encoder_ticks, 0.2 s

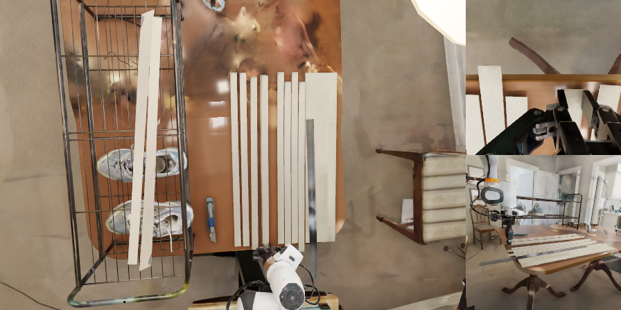R joints 9 14 -4 -164 14 179 -10, 341 11 19, 1 0 -100, -3 100 0, 23. Camera 792 244 1122, -9 -9 -99, 0 -100 9
2156,2208,2003,184,2204,4080,1933,23

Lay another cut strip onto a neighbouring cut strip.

2166,2212,1997,194,2207,4073,1946,37
